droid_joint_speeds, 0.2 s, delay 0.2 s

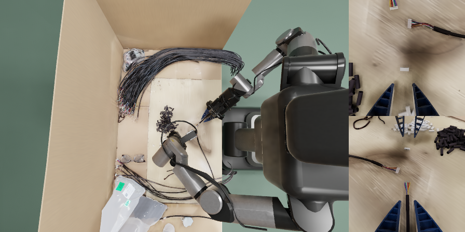R joints 20 -46 38 -112 163 -6 85, 222 -103 31, 59 57 -58, 70 -72 0, 17. L joints -69 18 -72 -48 -89 -73 18, 355 15 33, -28 -20 -94, -55 84 -1, 24. Camera 405 -11 1096, -1 -10 -100, -100 -2 1

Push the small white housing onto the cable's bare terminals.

[0.00, 0.00, 0.00, 0.00, 0.00, 0.00, 0.00, 0.83, 0.04, -0.05, -0.07, -0.08, -0.04, 0.06, -0.05, 0.76]
